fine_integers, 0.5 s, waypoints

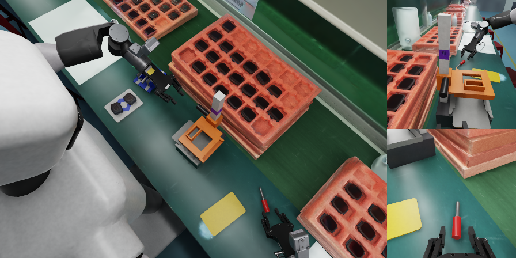R 330 -382 45, 39 76 -51, 89 -46 0, 38. L 342 117 172, 16 -89 -42, -98 -20 5, 35. Camera 142 -195 851, 23 26 -94, 75 -66 0
32978,-38242,4513,-20174,-12258,-11416,3777,34215,11741,17198,17122,-13515,10434,3515

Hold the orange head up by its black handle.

33061,-38156,4439,-20133,-12288,-11406,3752,37422,4102,17577,16586,-15203,9611,3432
